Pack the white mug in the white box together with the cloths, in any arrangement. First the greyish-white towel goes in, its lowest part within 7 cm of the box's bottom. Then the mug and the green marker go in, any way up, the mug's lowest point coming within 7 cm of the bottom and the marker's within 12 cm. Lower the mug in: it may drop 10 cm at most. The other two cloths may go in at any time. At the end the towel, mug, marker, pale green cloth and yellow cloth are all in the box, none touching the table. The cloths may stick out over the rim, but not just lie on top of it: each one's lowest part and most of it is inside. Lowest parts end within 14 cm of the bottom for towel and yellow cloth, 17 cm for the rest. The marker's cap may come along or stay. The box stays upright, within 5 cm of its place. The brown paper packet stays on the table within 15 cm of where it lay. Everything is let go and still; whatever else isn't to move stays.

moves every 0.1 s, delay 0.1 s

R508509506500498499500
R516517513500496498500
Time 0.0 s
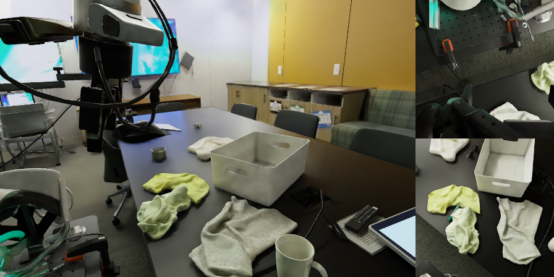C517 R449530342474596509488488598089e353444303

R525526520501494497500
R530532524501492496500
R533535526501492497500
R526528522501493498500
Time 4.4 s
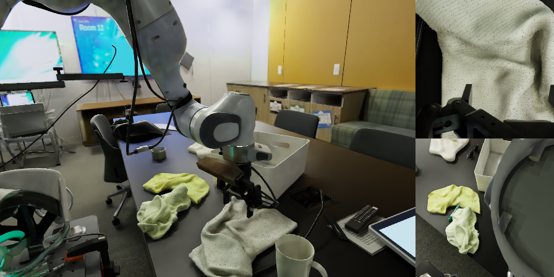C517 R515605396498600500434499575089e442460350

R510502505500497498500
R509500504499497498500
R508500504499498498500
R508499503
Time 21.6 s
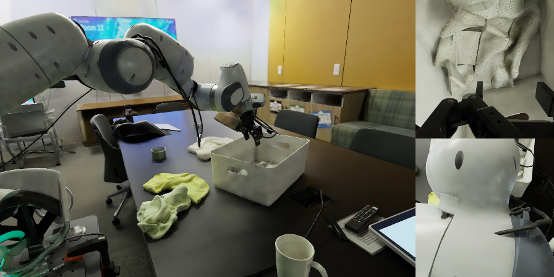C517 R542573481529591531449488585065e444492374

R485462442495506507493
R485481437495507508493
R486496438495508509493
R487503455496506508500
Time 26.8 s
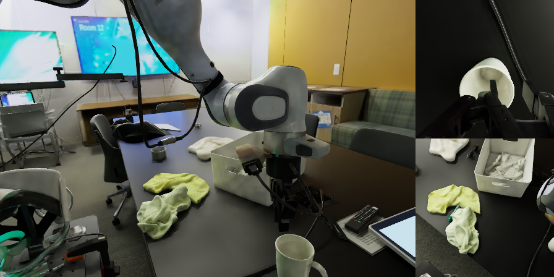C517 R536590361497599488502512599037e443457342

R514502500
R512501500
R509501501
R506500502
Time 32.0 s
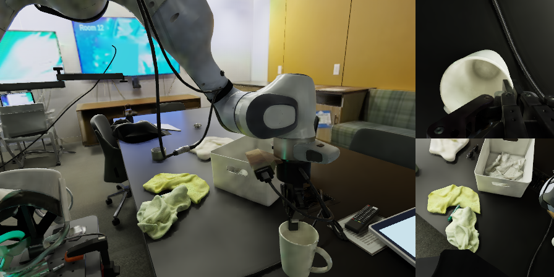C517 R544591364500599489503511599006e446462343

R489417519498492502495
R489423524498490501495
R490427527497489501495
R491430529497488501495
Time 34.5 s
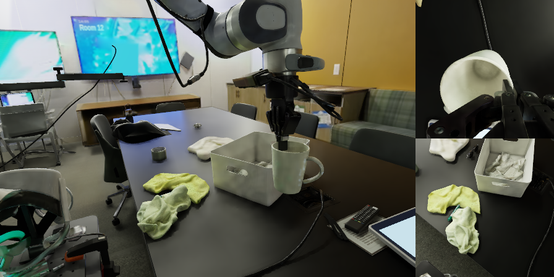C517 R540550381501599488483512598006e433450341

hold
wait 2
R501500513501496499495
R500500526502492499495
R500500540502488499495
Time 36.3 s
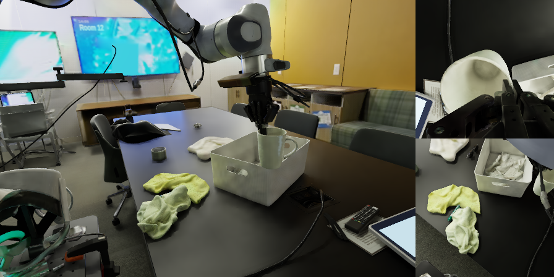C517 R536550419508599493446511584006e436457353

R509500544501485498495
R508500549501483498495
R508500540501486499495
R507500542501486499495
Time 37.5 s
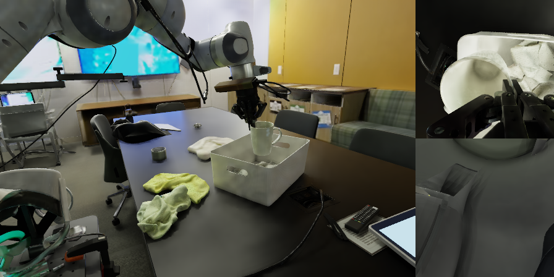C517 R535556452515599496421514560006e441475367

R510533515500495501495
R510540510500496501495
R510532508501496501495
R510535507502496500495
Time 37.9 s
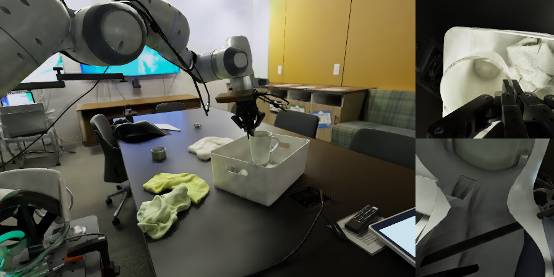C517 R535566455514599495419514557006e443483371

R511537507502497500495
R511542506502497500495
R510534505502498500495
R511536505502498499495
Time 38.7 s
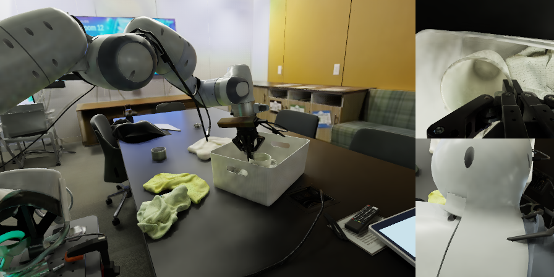C517 R535589456512599493418514555006e446495374

R512519504
R512515504
R511512504502499500495
R511511504
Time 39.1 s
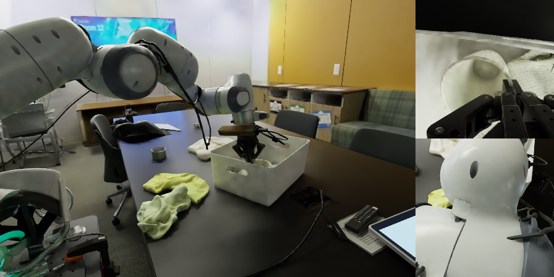C517 R535595456512599494418514555006e447500374

R510510503
R509510502
R508510501
R508508501
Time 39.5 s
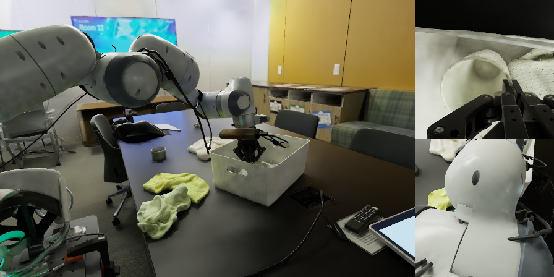C517 R536599456513599494418514555006e447503375

R508505501502499500525
R508502502502499500525
R508500502502499500524
R507502501502499500515
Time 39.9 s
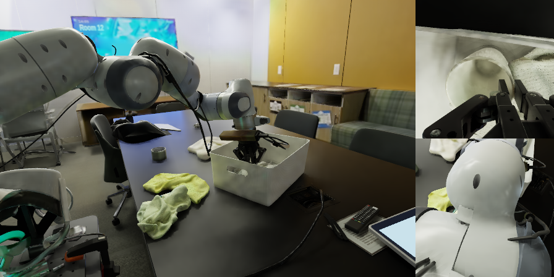C517 R537599457513599494418514555019e447505375

R505505499501499501507
R503507498
R502506499
R501504499
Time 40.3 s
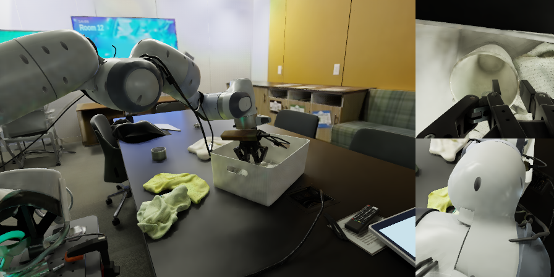C517 R538599457514599495418514555031e448506375

hold
R498498502
R497498502
R496498502
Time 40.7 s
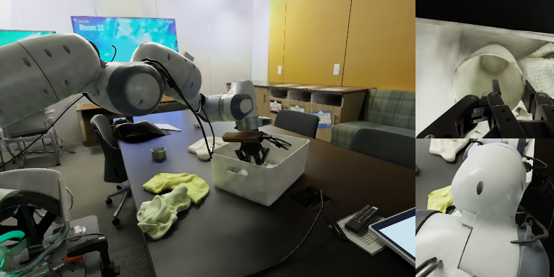C517 R539600456514599495417514555031e448507375

R497500501
R497500500
hold
hold
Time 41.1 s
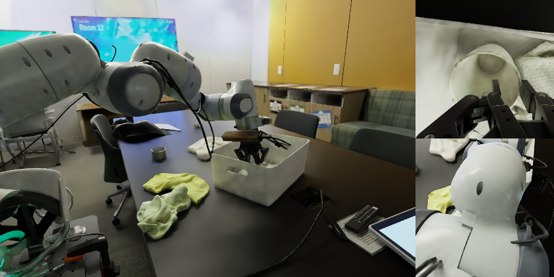C517 R538600457513599495417513555031e448507375

hold
R498487499
R497474500
R496450500
R494431499
R489419498
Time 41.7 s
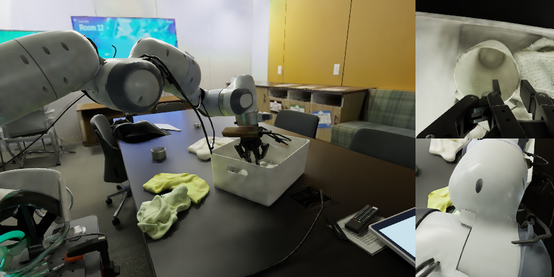C517 R539591458513599496418513555031e447503374

R484415497499502501500
R467429497500509502514
R452444497501516502514
R441469496501522502525
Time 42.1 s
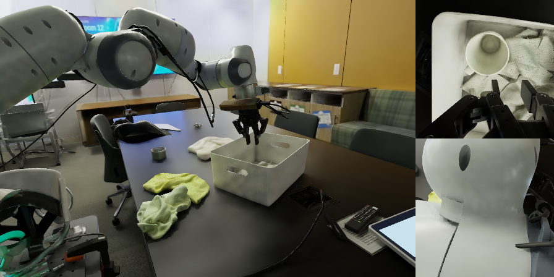C517 R536570460512599498419511558037e445492373

R437488494500524502516
R447499491500521501513
R451505489501522500520
R453507488501523500512
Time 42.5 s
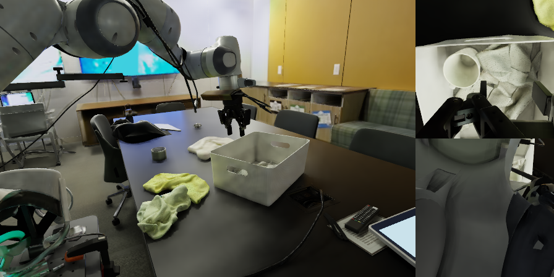C517 R520564462508600497431507572058e439478372

R460505488501521500512
R458505491502521499514
R456506494502522499512
R458506495502521499511
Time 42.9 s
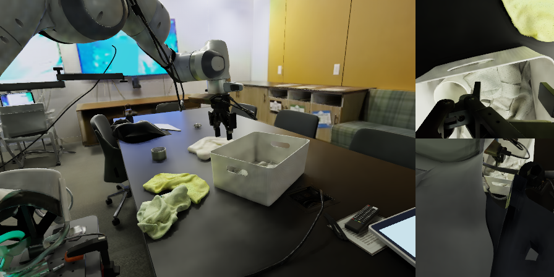C517 R508567462505600497446505584073e434471371

R457510498501521499513
R458512501502520499506
R458515504502521499506
R470511502502516498500
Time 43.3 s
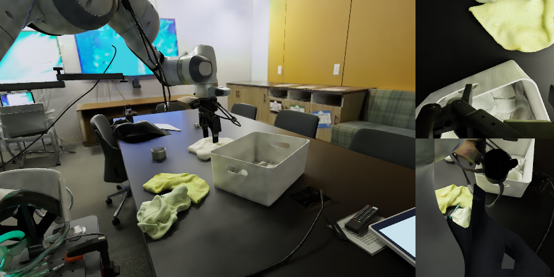C517 R495571464502600497462503592089e429467371

R472513504501515498500
R472516507501515498500
R469520511501516499500
R475517510501513498500
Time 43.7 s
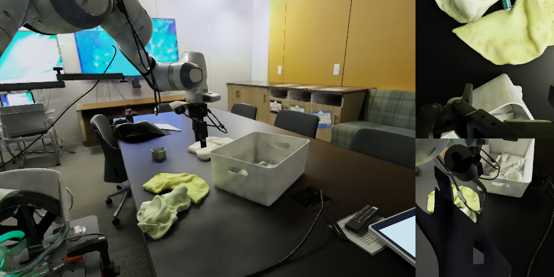C517 R484577467501600497476503597088e425466373

R476520513502513498500
R476524515502514498500
R473527518502515499500
R479523514501512498500
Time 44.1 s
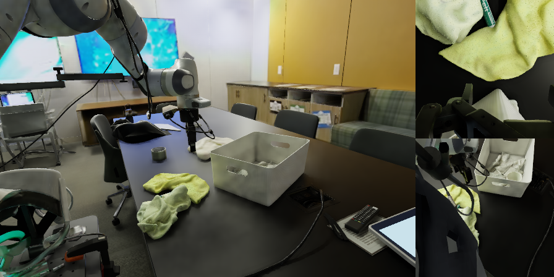C517 R476581471500600498485502599088e423467375

R479526515501512498500
R480528516501513498500
R479531518502513498500
R484527517502511498500
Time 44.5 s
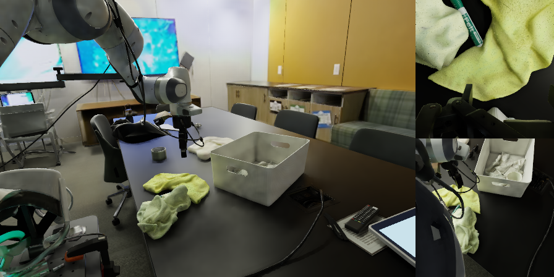C517 R467589475499600498495502600088e421470379

R490527514501509498500
R496525511501508498500
R501524510501507497500
R502522509502506497500
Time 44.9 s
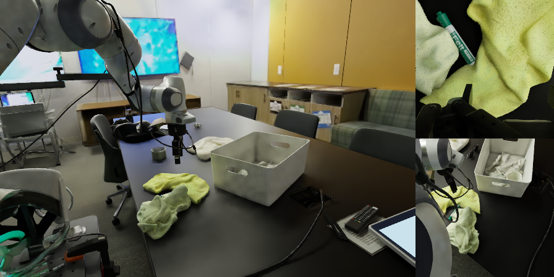C517 R462596477498600498501502600088e420474382

R502519509502505497500
R502515508501504497500
R503512508501504497500
R503511508501504497500
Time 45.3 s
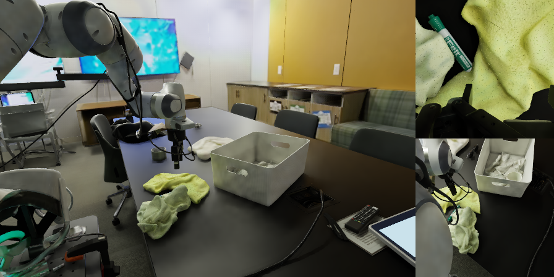C517 R461602478498600498504502600088e420477384

R503511508502504497500
R503512508502504497500
R503509507501503497500
R503507506501503497500
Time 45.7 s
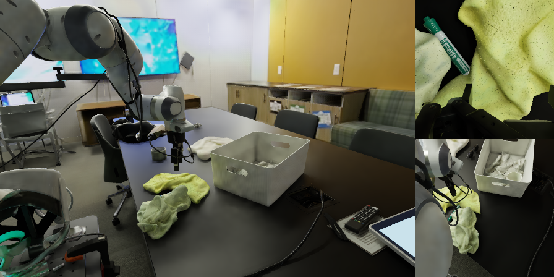C517 R460604479498600499505502600088e420479385

R504504506501503497500
R505502506501503497500
R505502506501503497500
R505502505501503497500
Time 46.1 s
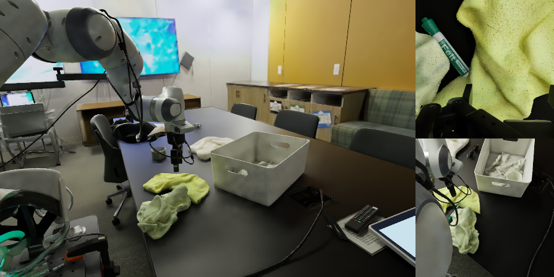C517 R460605479498600498505502600088e420480385

R503502504501502498500
R502502503
R501501502
hold
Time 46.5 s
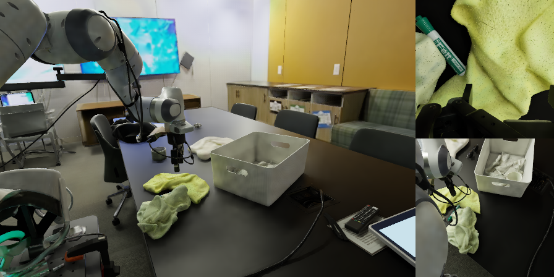C517 R461606480500600499507501600088e419480386

hold
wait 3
R500508499
R501516500
R501523500
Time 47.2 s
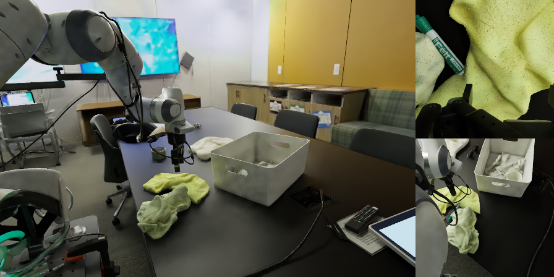C517 R461606480500600499507501600088e419481386

R502528501
R502529501
R502527502
R502522502
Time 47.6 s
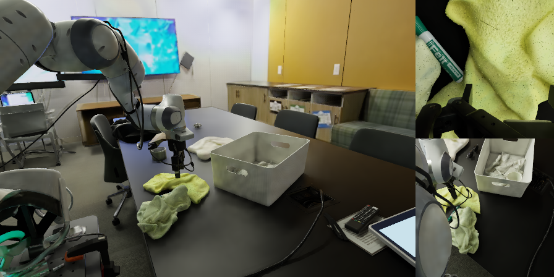C517 R461615480500600499507501600088e420486388

R502518502
R502510502
R502505502
R502501502501500500460
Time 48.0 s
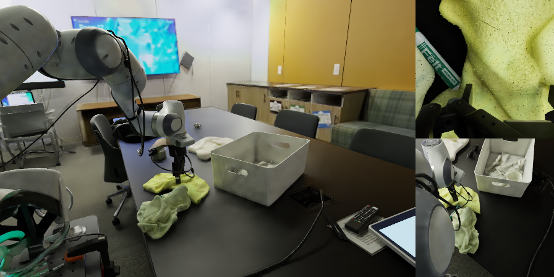C517 R461619480500600499507501600088e420489389

R501500502501500500460
R501500501501500501460
R501500500500500501460
R501500500500500501460
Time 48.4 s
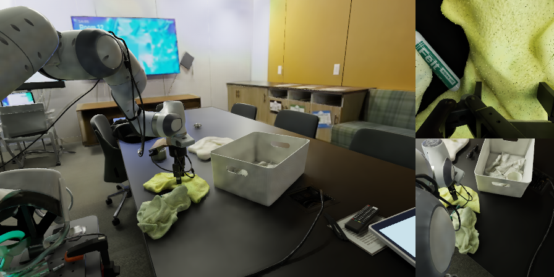C517 R462619480500600500508500600059e420489389

R500500500500499501460
R500501499500499501460
R499501499500499501460
R499501499500499501460
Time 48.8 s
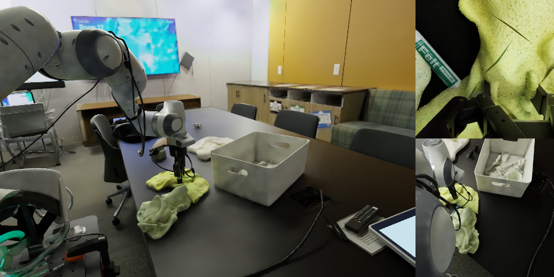C517 R462619481500600500508500600050e420489389

hold
hold
hold
hold
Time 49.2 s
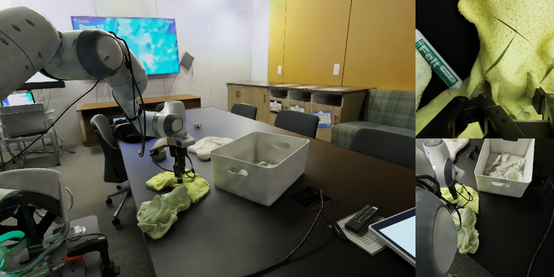C517 R462619480499600500507500600048e421489389

R501489503
R503478506
R505457508
R506439507
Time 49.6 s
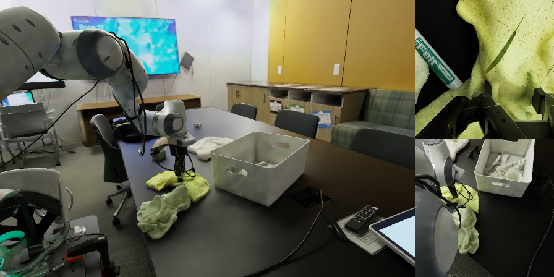C517 R462618482500600501507499600048e421489389

R504425502
R502418498
R501418489498499500490
R501420483499498500490
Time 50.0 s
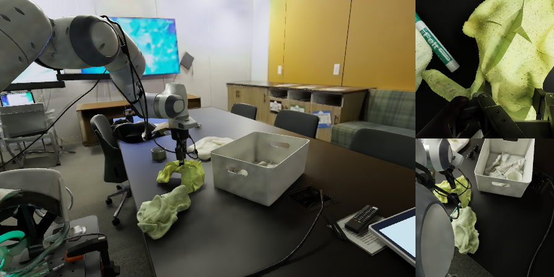C517 R465596486500600502506498600048e420480385

R504424474499497499490
R506427466499495499490
R508430459499494498490
R509431455499493498490
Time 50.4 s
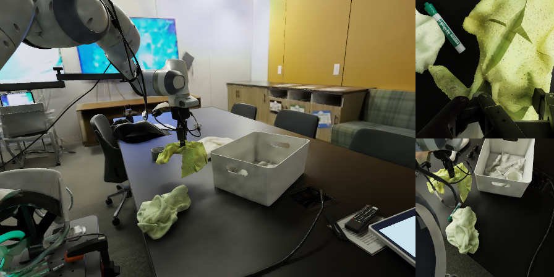C517 R468575483501600503502497600048e419469379

R509432452500493497490
R509432451500493497490
R509432450499492497490
R509433450499492496490
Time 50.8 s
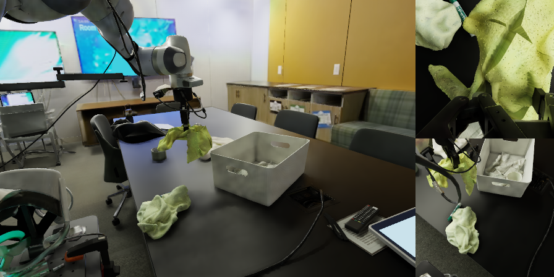C517 R473558476502600506495494600047e417459370

R504452460499494497490
R499472469498497497490
R496490477497499498490
R495500483497500498490
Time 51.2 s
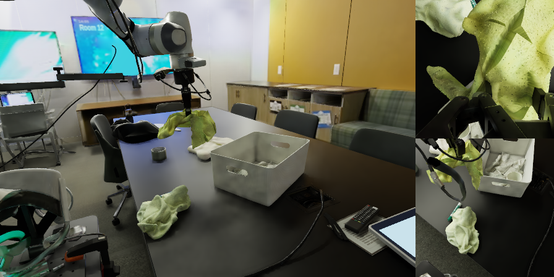C517 R476544469503600508489493599047e415451362

R496502485497500498490
R498500486498500498490
R498497489
R499495492
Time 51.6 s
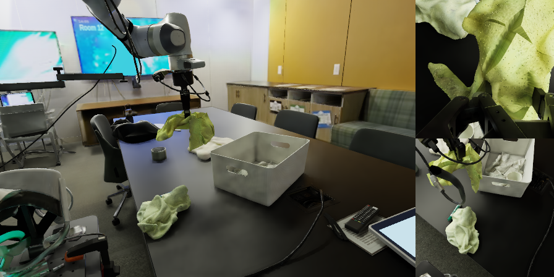C517 R475545467503600505488495599047e415450361

R500495496
R500497499
hold
R502502503
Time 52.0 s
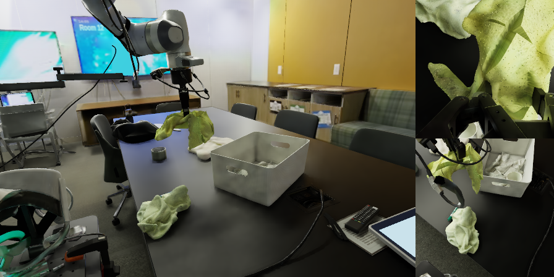C517 R475543464504600505488495599047e414448359

R502503503
R502502503
R502502503
R501502503
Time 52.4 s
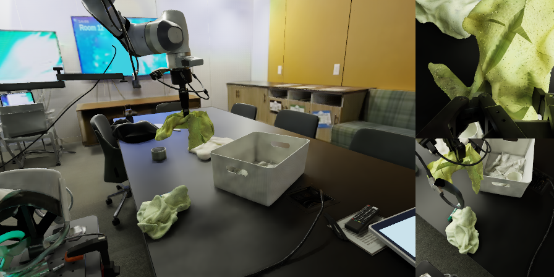C517 R475543465505600506489495599047e413448359

R501502503
R501502503
R501502502
R502501502
R502500502
R502499502
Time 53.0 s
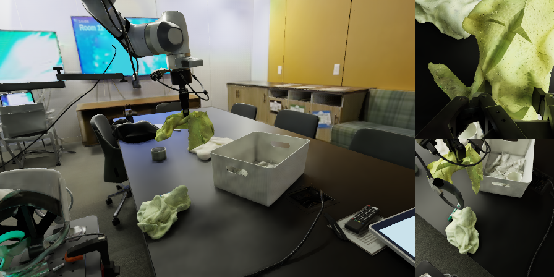C517 R475544465505600506489495599047e414449359

R502499502
R501498502
R501499502
hold
hold
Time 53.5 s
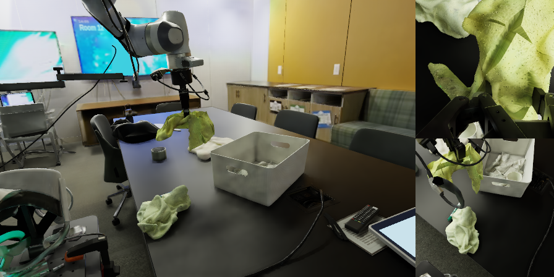C517 R475544465505600506489495599047e414449360

hold
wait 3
R509499500500496499490
R519498503502492497490
R533498506503486494490
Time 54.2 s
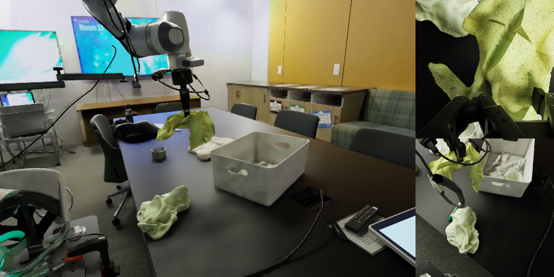C517 R476544466506600506487495599047e414449360

R544498509505482492490
R541499509505483493490
R544500510505482493490
R546499511505481492490
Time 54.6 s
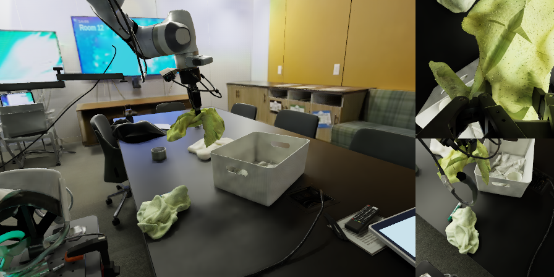C517 R488543468512599511472492596047e417451361

R540498511504482492490
R542498512504482491490
R544498513504481490490
R539498513504482492490
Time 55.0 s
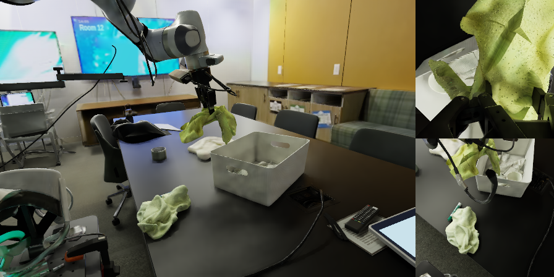C517 R500542470518597517456493590047e421454363

R542498513504482491490
R545498513504481490490
R541498513503483491490
R543498513503482490490
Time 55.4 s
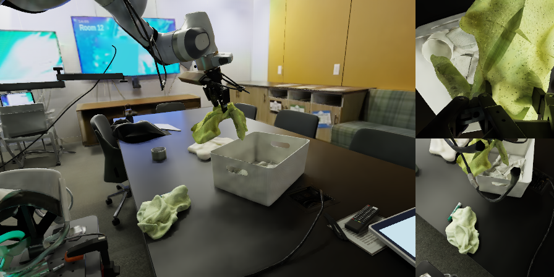C517 R510542473523595522443495582047e425457364

R546497514503481489490
R541497513503483490490
R544498513503483489490
R547499514503482488490
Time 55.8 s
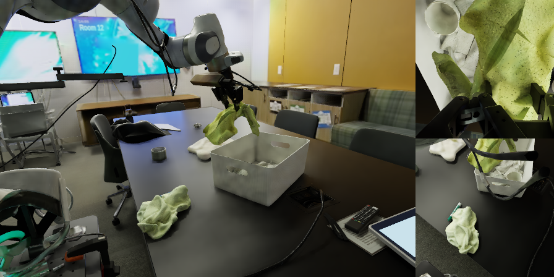C517 R522541476528592527431500572047e430462365

R542499514502483489490
R543508514502484489490
R543515515502485489490
R543521516502485489490
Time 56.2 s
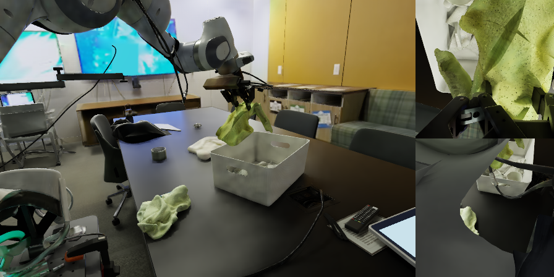C517 R534543479534588533420508560047e436469367

R536531515503489491490
R529538514503492494490
R523542513503494495490
R517531511503495497490
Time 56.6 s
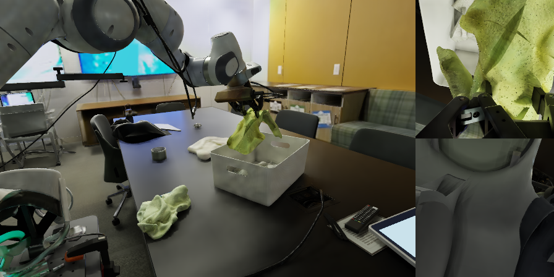C517 R541552481536586535417513554047e441477370

R515531510503497497490
R514532509503497498490
R513537509502498498490
R512530508502498498490
